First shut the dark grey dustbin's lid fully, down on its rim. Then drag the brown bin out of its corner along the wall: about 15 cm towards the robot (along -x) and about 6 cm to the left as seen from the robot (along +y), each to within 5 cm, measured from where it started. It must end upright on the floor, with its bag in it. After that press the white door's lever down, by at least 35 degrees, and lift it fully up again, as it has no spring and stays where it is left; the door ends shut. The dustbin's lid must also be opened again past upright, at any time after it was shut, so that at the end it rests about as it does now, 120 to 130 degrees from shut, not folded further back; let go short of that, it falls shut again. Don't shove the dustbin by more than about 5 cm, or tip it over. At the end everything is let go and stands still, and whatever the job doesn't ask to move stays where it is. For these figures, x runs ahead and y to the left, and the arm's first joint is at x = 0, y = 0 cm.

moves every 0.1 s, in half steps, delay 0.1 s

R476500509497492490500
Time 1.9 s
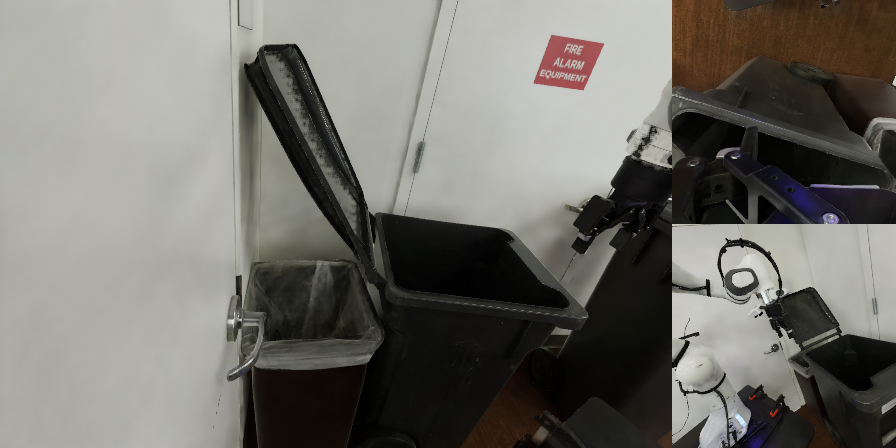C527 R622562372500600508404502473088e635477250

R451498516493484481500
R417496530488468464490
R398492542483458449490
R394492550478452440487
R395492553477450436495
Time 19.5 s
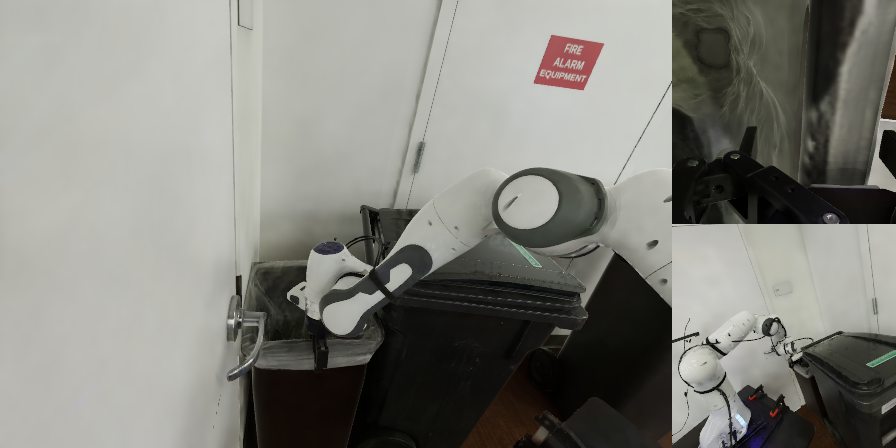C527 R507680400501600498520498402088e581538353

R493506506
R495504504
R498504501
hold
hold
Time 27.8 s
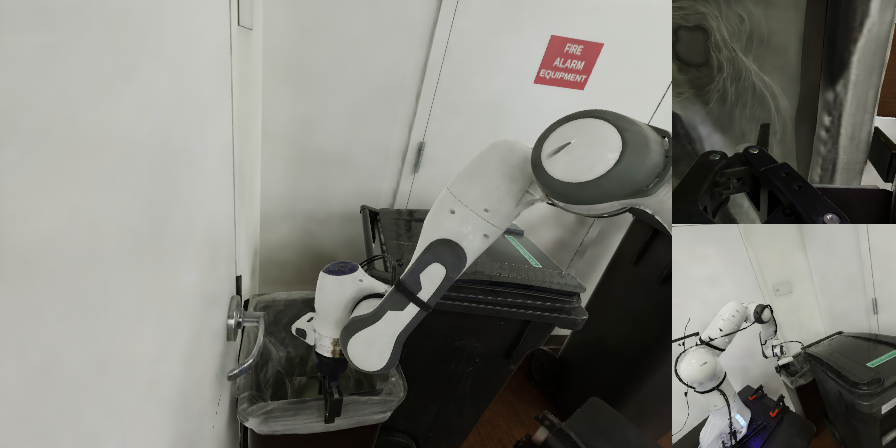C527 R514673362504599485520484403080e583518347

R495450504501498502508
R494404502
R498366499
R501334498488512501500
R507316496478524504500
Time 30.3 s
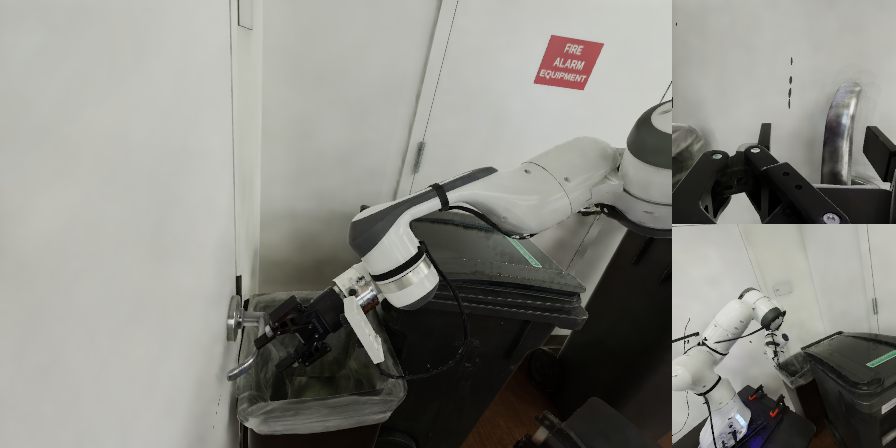C527 R479621348424548456448414494070e617519358

R458478527499506513500
R467476528499506513500
R472476531501506512500
R473476531501506512500
R475476530501506512500
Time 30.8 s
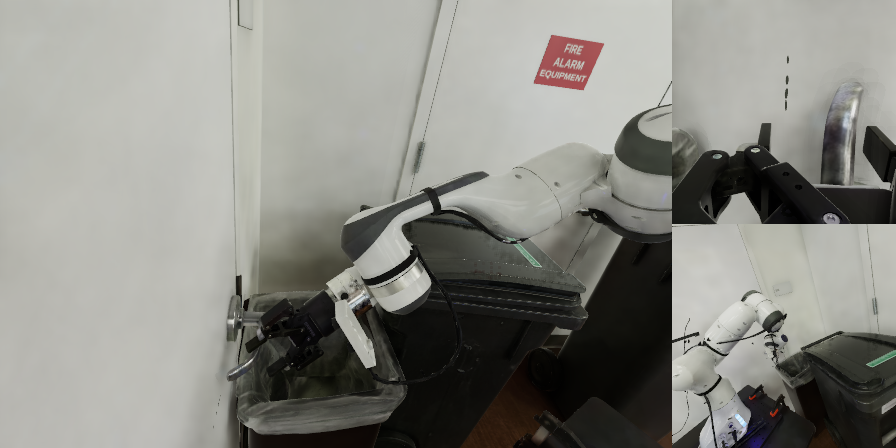C527 R477622348424548456449414495070e615522358

R475474528501504512500
R478478525501504510500e501508502
R486484517500502508500
R494492508
R498496501
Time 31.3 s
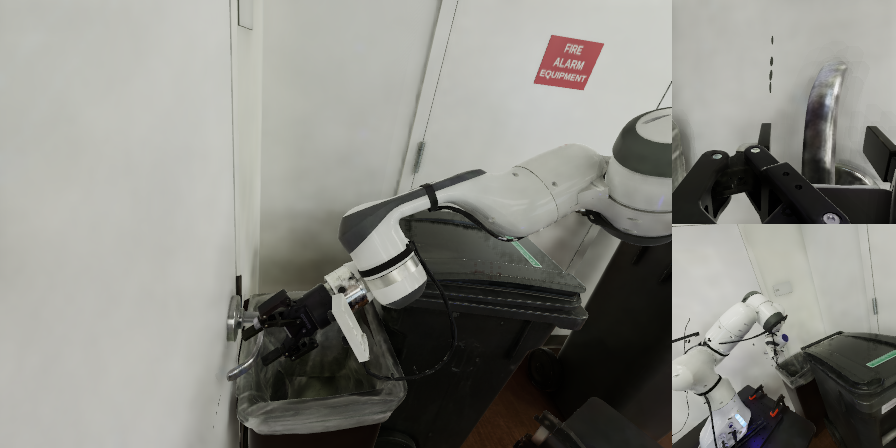C527 R474619352421545459453412495070e615523359

R501498496
R503498495
R503498495
R503498497
R503498497
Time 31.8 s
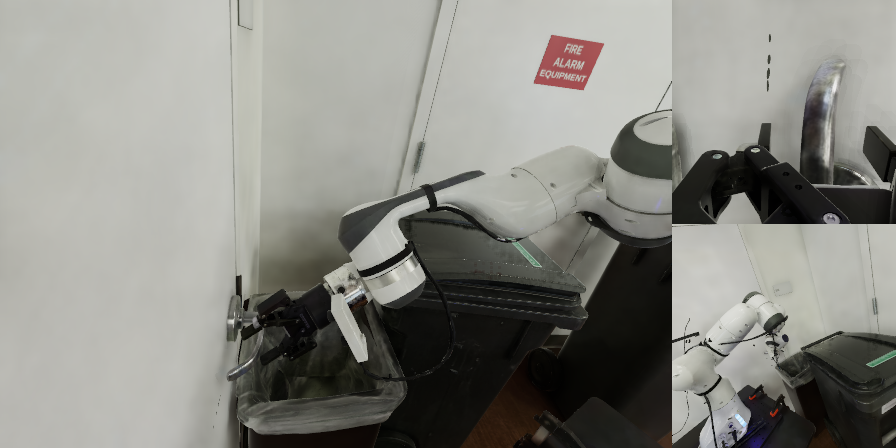C527 R474619351420544458454412495070e615524359

R504498499
R504498501
R504498501
hold
hold
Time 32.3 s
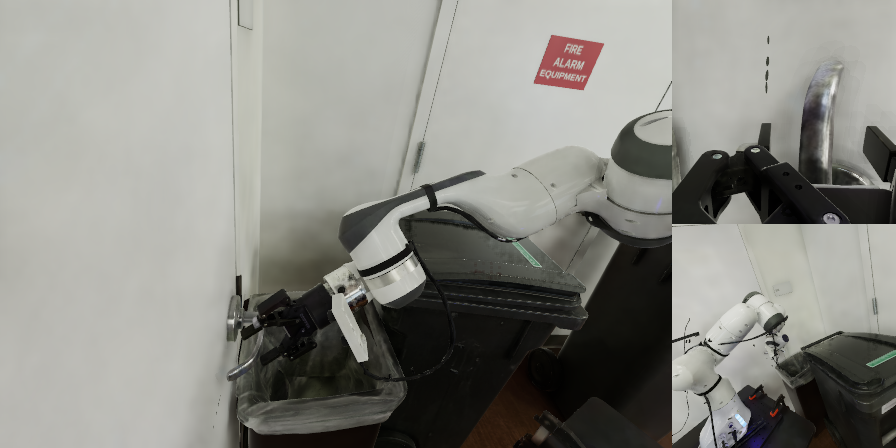C527 R474619352420543458454411496070e615524359

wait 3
R504512499502500499485
R504526499504500499485
R503546503515500500487
R502566506523500500500
R498574513529502500500
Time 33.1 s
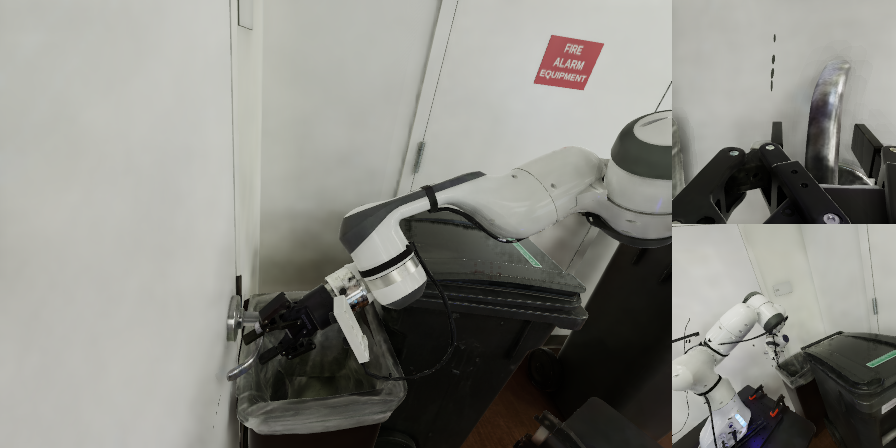C527 R475621352420545460454411491055e615525360

R492578515534502501500
R490570522534502501500
R489562526532502501500
R491550526525502501500
R490540524520502503500
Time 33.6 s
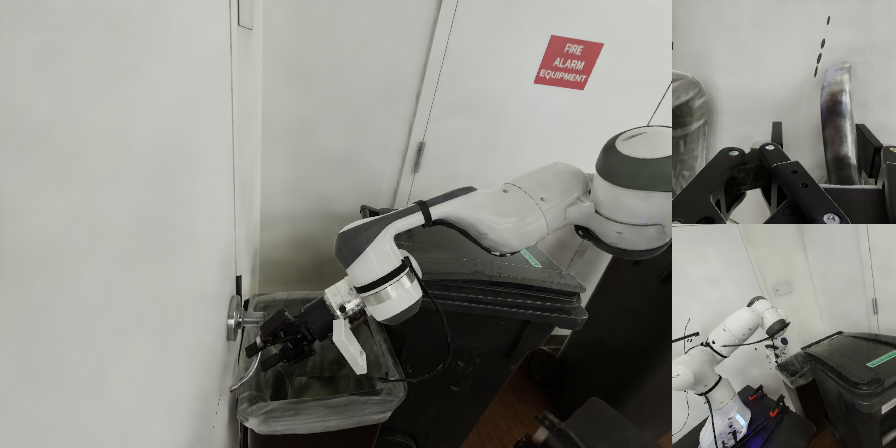C527 R475630355420551468455414475055e615530361

R489532520513504502500
R490526517509504502500
R490522515506504500500
R491518513504504501500
R491518513504504499500
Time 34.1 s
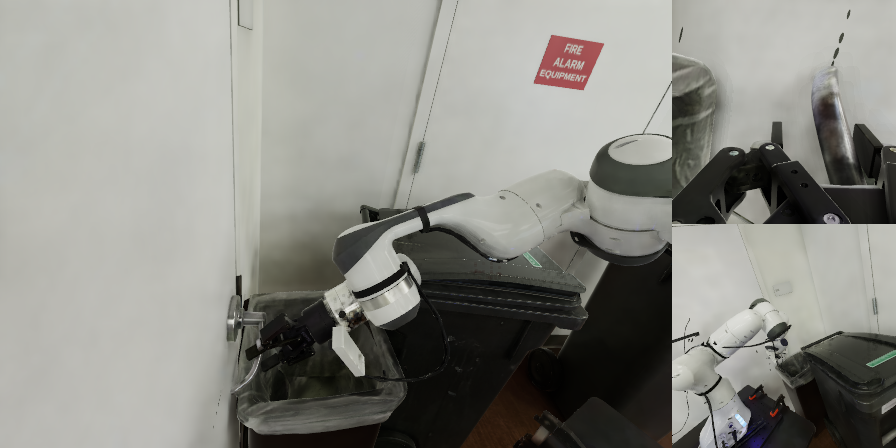C527 R475632356420551470456415472055e615533362

R491518513504504499500
R491516511
R492512509
R493508504
R496504501
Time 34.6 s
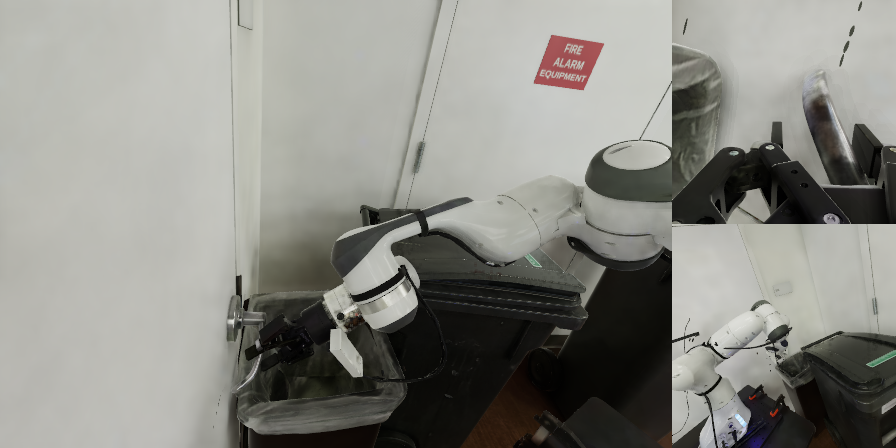C527 R474634358419552472456415471055e614535362

hold
hold
hold
R503498497
R503498497
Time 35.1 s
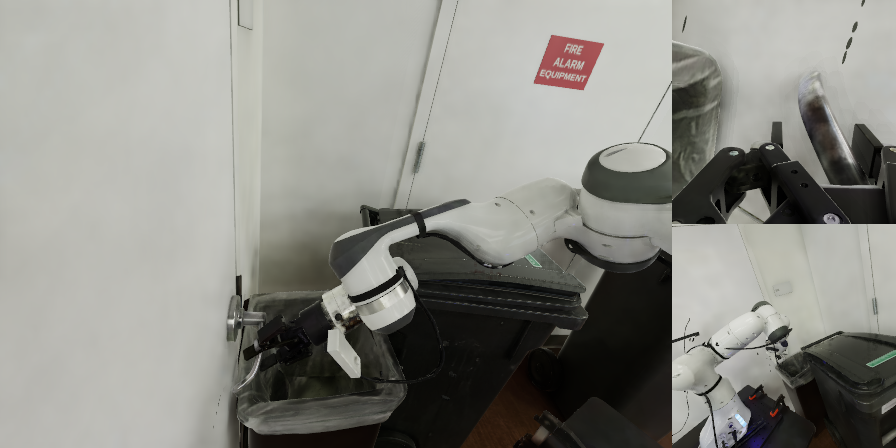C527 R473634358419552472456415471055e614536362

R503498497
R503498497
R503498497
R503498497
R503498497
R503498497
R503498497
R503498497
R503500497
R503500497
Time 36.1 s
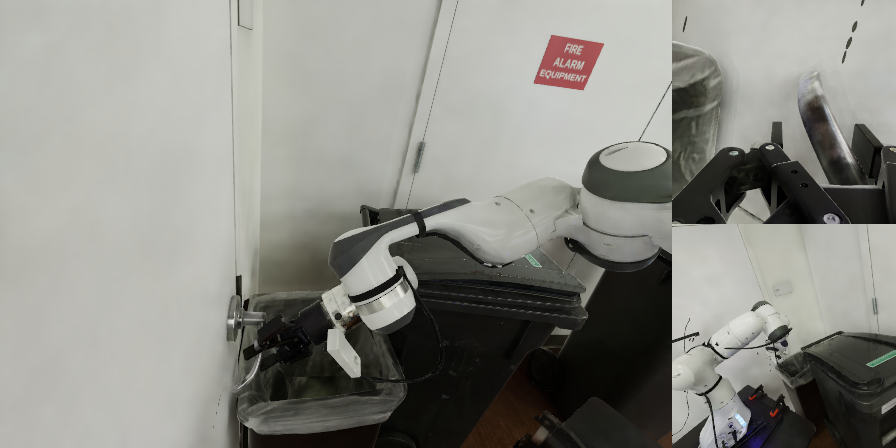C527 R473634358419552472455415471055e614536362

R503500497
hold
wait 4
R496474493495498506500
R489450484488498510500
R486426475476496519500
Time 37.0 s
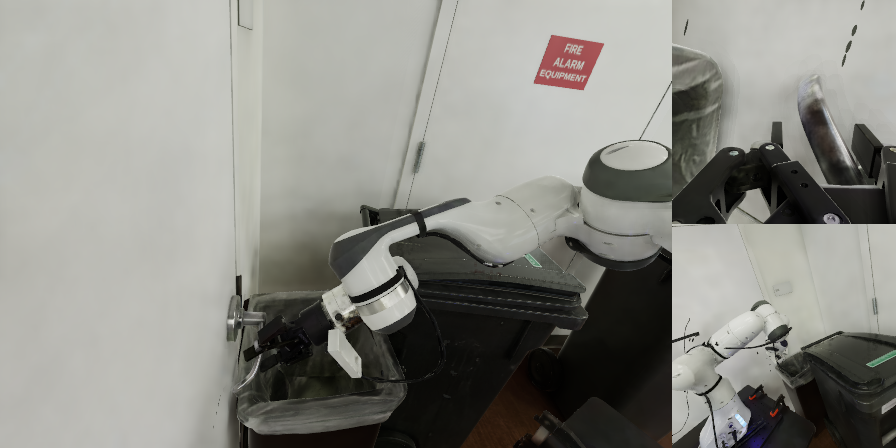C527 R473633356419551471456415472055e615535362

R487410470466494526500
R488406481459496533500
R482394489456498536500
R477400500463504531500
R472406510470506525500
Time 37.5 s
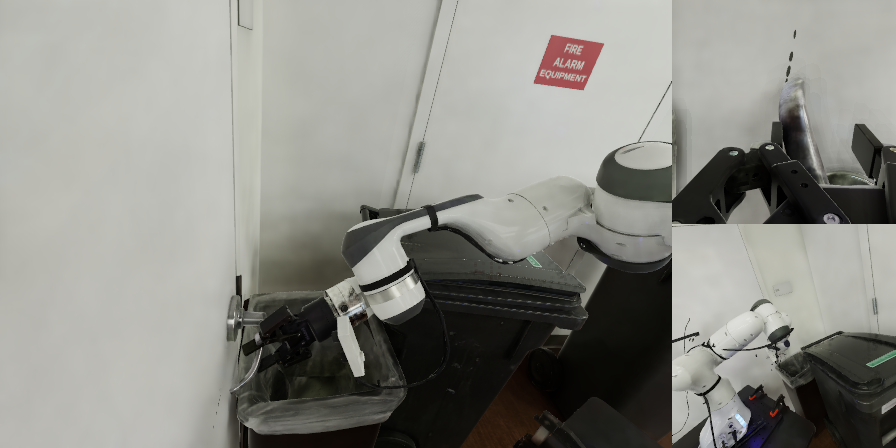C527 R474623350417536457466407488055e620536362

R470416517478508519500
R467422522486508517500
R465426523490508515500
R465430523494506514500
R467434522494506514500
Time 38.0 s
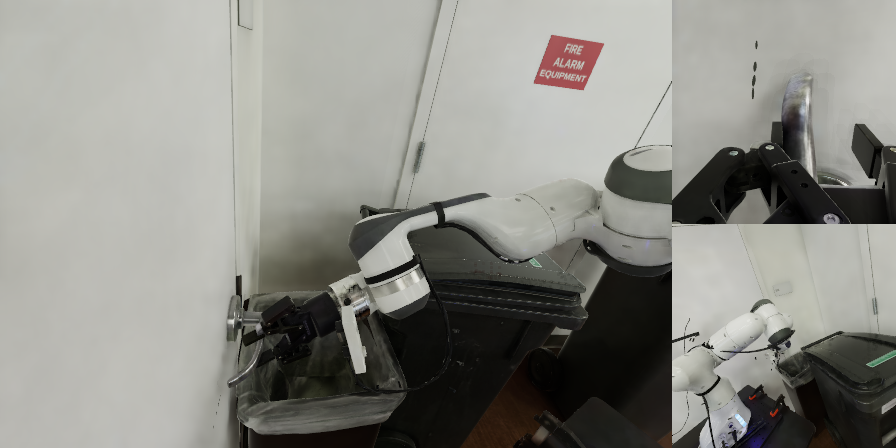C527 R473617349416530456469405495055e623536362

R469434523496506514500
R469436523495506512500
R469436523495506512500
R469434522495506512500
R469428522495506512500
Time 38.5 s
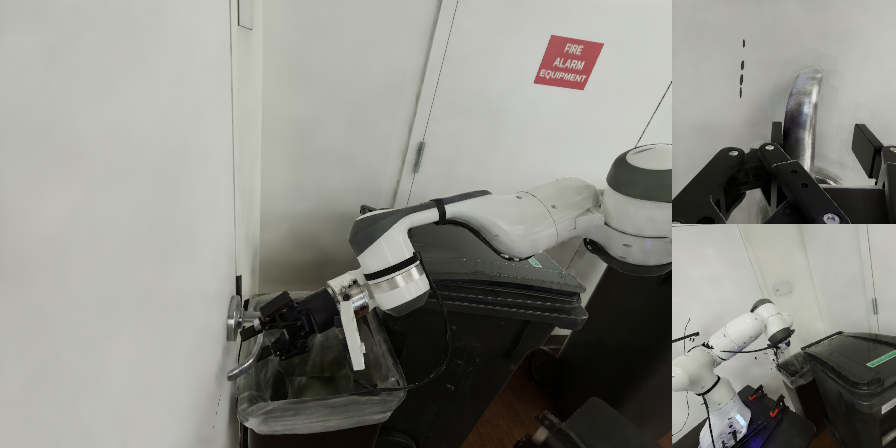C527 R473615350415530456469405495055e623536362

R467422522497506511500
R464418521497506511500
R475456522497506511500
R486494523497506511500
R490512524497506511500
R495528524497506511500
R493520521498504513500
R488504516498504513500
R484490515498504513500
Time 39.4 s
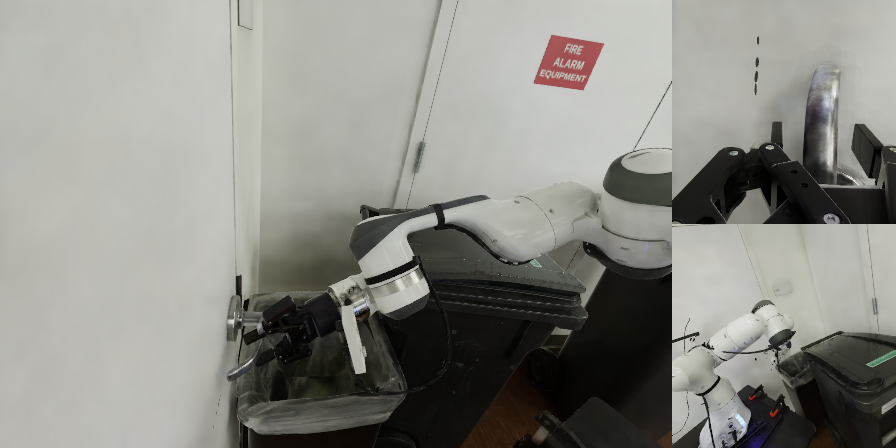C527 R474619351415529456469405497055e623538363

R483486513499504513500
R484486515499502513500
R484486515499502513500
R484486515499502513500
R485488513501504512500
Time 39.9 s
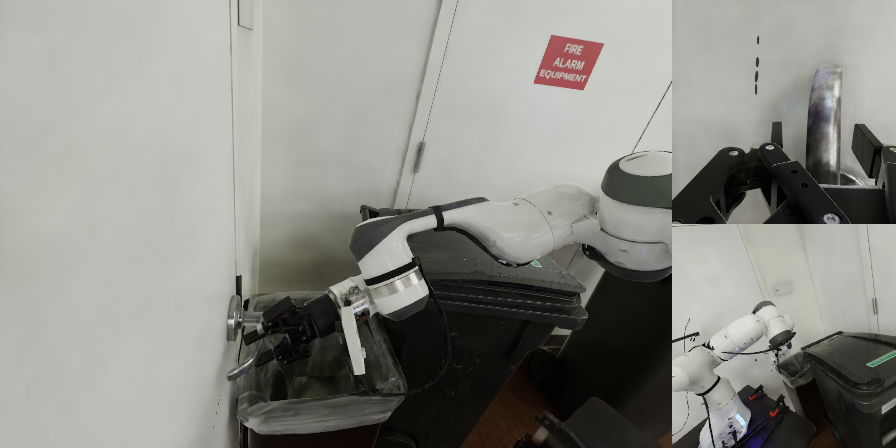C527 R473619351415528456470405497055e623539363

R486490510501504510500
R490492507498504509500
R493494506497504505500
R497494505
R501496502
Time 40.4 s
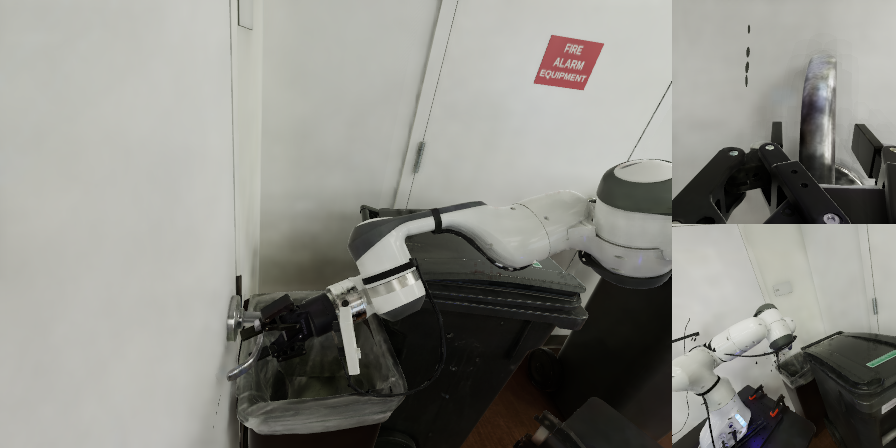C527 R471618352413524457475403498055e624542363

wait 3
R503502497
R503502497
R503502497
R503502497
R503502497
R504502499
